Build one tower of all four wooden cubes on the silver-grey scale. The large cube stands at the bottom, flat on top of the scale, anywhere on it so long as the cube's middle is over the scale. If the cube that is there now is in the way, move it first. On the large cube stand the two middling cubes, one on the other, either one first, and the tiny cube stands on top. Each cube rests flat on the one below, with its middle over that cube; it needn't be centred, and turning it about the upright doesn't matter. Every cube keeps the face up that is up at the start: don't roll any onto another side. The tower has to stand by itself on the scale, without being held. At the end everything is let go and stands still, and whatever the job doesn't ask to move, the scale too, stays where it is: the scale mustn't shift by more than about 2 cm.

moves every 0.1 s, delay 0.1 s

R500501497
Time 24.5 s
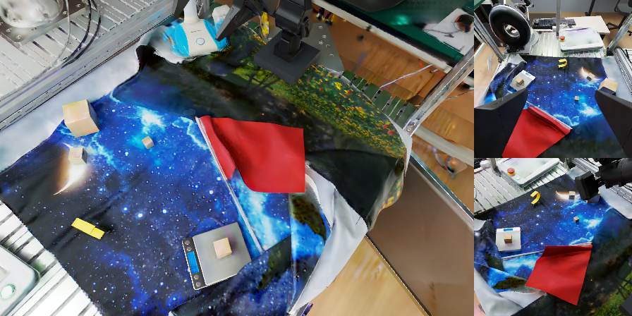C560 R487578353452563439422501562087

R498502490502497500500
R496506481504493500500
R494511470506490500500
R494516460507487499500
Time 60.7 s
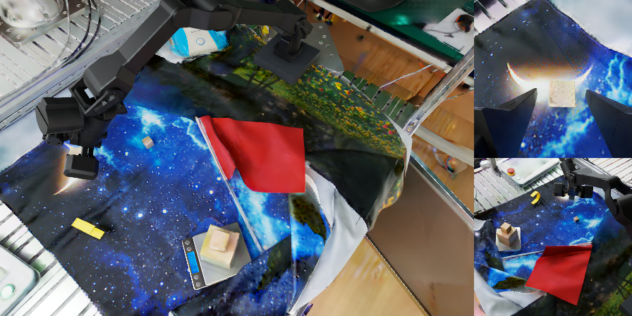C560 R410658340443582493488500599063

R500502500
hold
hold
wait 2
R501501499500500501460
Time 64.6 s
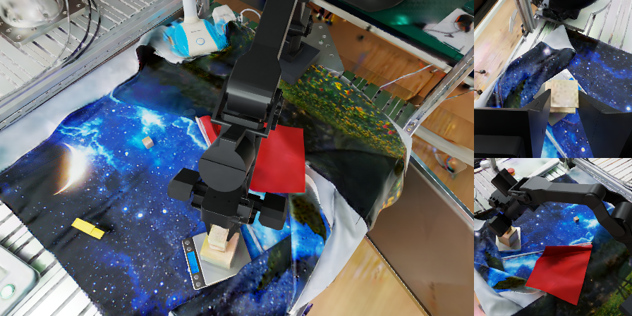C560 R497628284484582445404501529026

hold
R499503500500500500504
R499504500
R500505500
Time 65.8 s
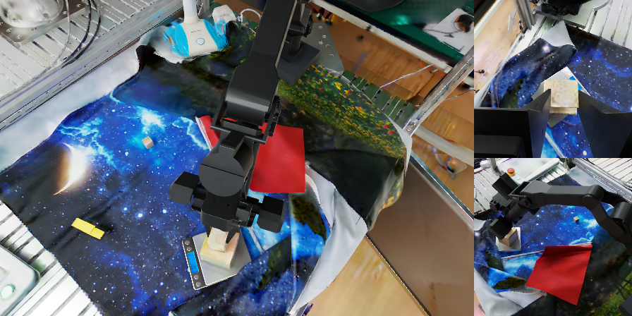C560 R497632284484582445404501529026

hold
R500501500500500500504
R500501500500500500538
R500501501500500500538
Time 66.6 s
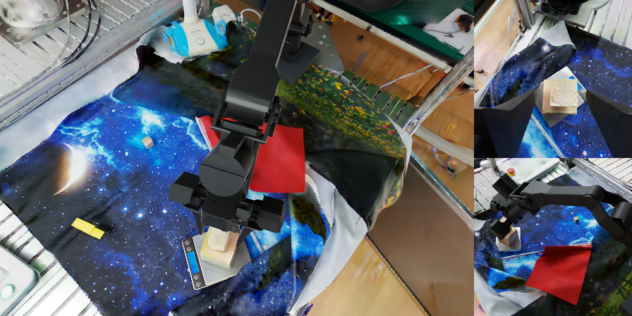C560 R497632284483582445404500530063

R503489510
R503491511
R503491511
R504490511
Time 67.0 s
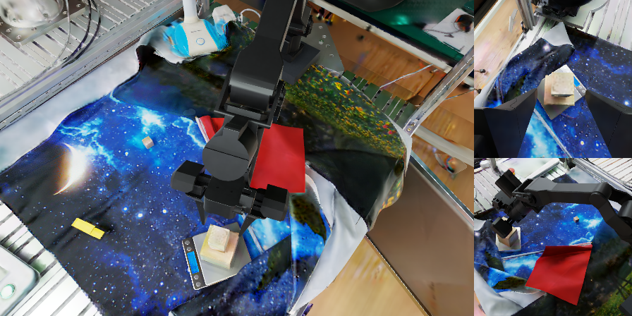C560 R498628288483582445404500529062

R504490509
R502495505
R501499502
hold
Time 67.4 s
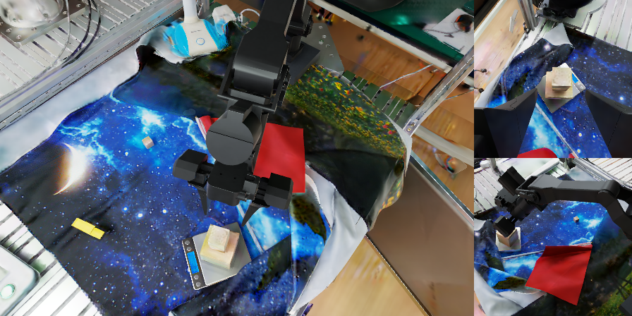C560 R499624291483582445404500529062

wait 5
R494504503500501500500
R477510512500505500500
R457519525500509500500
R441527540500514500500
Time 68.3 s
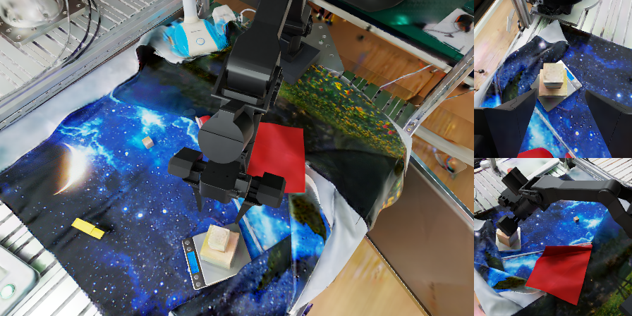C560 R491628295480582446407500536062

R433533554500516500500
R432536567500518500500
R437536576500519500500
R447536580500519500500
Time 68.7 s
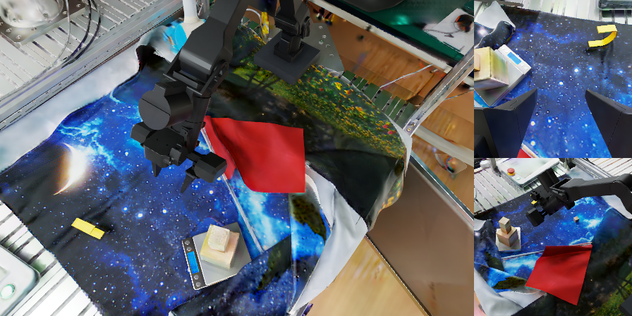C560 R468640317469582452416500555062

R459532578500517500500
R471526569500515500500
R481519555500512500500
R491511533499507500500
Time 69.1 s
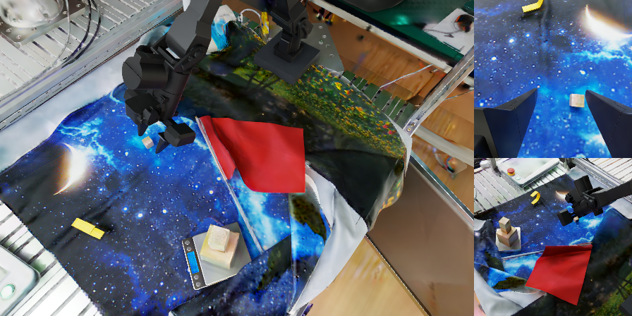C560 R453652347459582461431500572062

R497503513
hold
hold
hold
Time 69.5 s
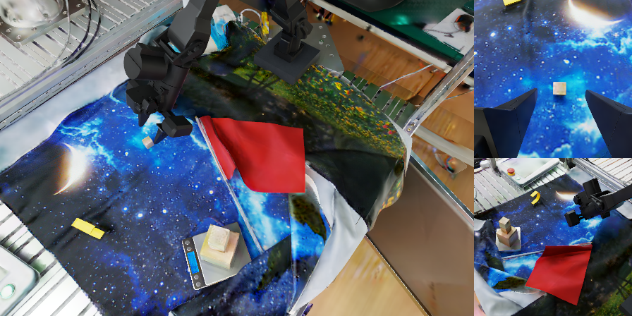C560 R451653352457582462434501575062

hold
R499503499
R498505498
R498506498
R499506498
R498505499
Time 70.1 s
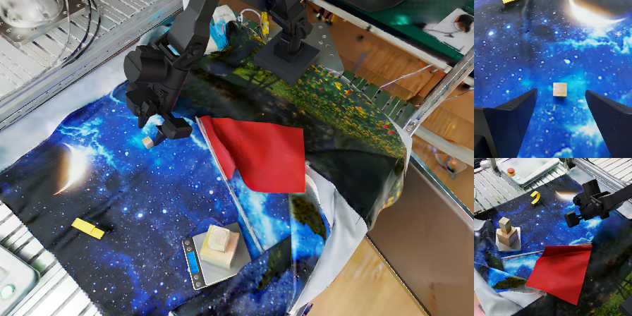C560 R451655352457582462434501575062

R498505498
R498504498
R499505499
R498504499
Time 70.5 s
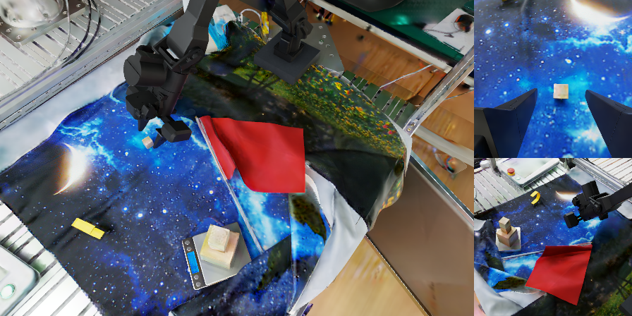C560 R450657351457582462434501575062

R498505499
R498504499
R498504498
R498504499
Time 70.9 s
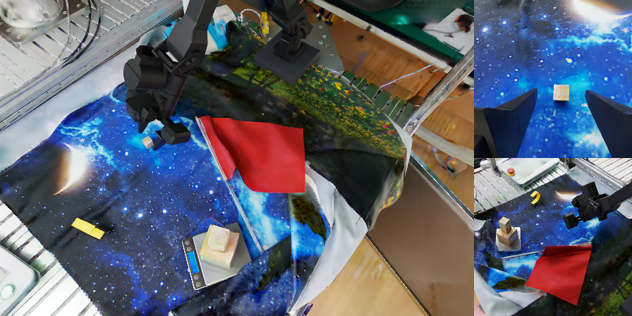C560 R450659351457582462434501575062

R499504498
R499504499
hold
hold
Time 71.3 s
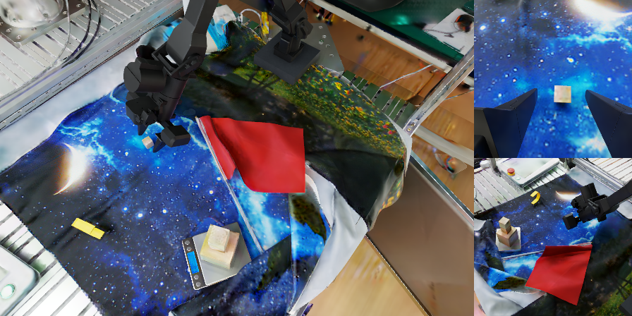C560 R450660350457582461434501575062

hold
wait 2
R500500500500501500460
R500500500500501500460
R500500500500500500461
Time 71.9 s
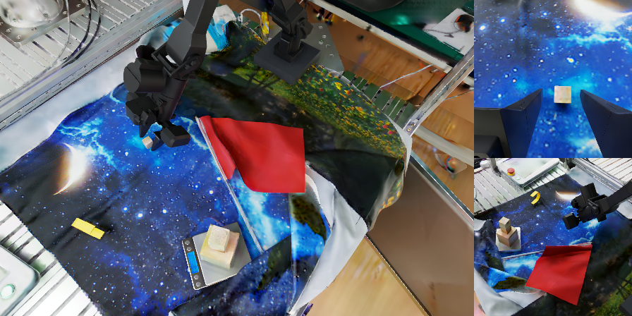C560 R450660350457582461434501575027

R500500500500500500483
R500500500500500500493
R500500500500500500494
R500500500500500500494
R500494500
R500488500
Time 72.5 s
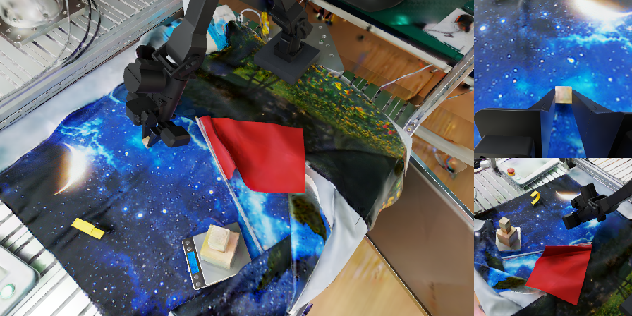C560 R450660350457582462434501575016

R500484500
R500489500
R500496500
hold
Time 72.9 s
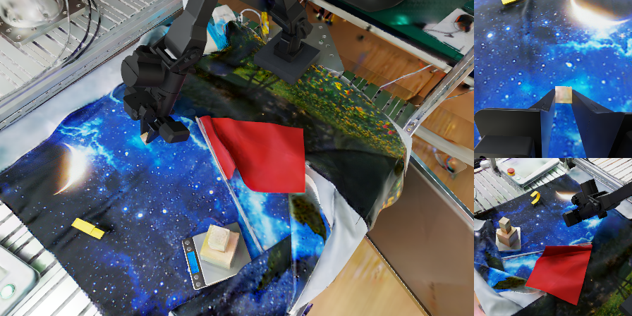C560 R450656350457582461434501575016

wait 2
R500498496
R502493484500497500490
R505487467500493500490
R510481452500491500490
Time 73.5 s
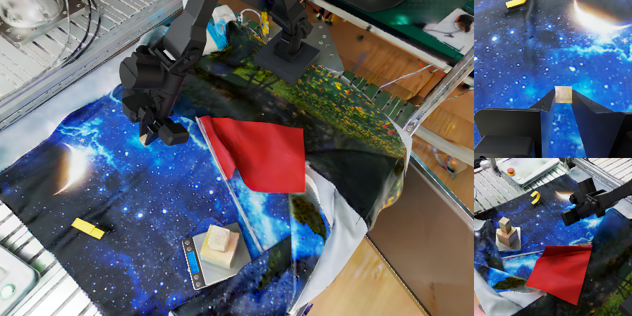C560 R450653344458582460431501573016

R517476441500489500490
R525472433500486500490
R534466429500485500490
R544465430500484500490
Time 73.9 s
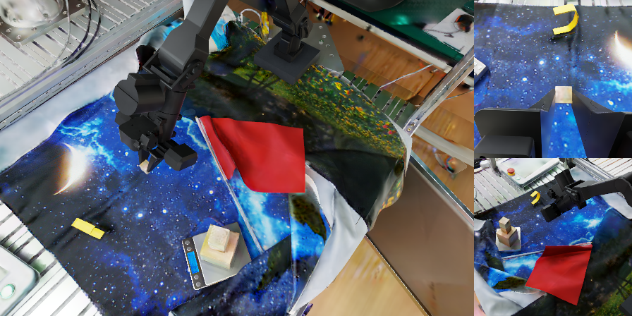C560 R457645322465582454421501561016

R551463433500485500490
R556463439500485500490
R558466449500486500490
R557470459500487500490
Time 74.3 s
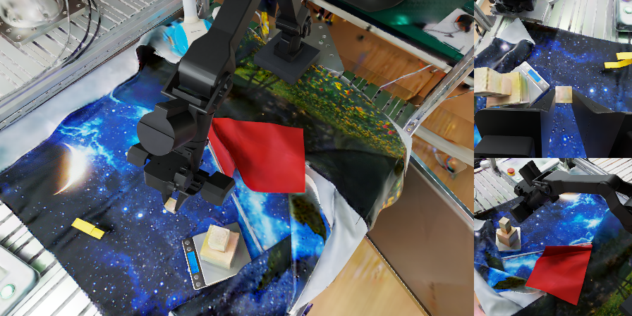C560 R478631296476582448410501543016

R549474469499489500490
R538481479500492500490
R523489488500496500490
R508496496
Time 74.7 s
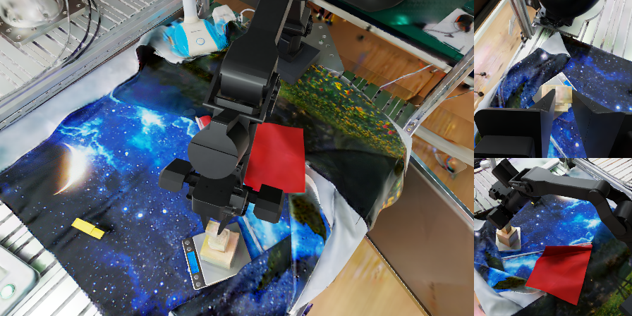C560 R496621284483582445405501530016

hold
hold
hold
hold
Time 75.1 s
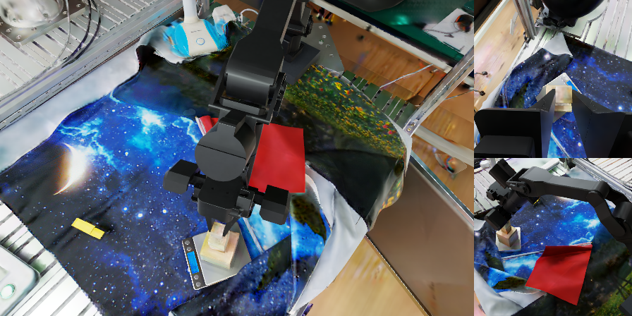C560 R497621284484582445404501530016

hold
R500502500
R500504500
R500505500
R501505500
R500505500
R501505499
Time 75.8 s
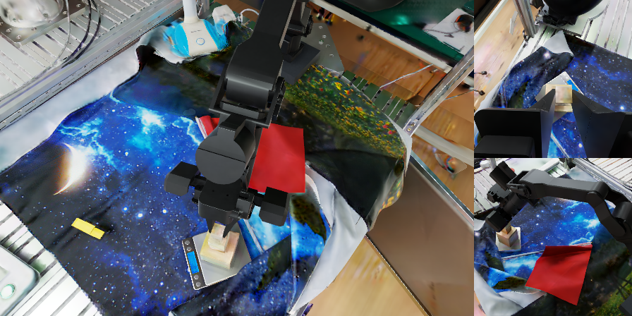C560 R497623284484582445404501530016

R500504499
R500504500
R500505500
R500505500
